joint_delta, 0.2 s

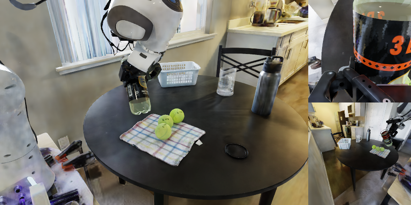R joints 10 -14 -30 -145 34 119 70, 411 -17 231, 5 58 -81, 96 -26 -13, 76. Camera 13 -577 505, 59 67 -46, 74 -67 -3

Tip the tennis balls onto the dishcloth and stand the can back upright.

R534574477537639456400460
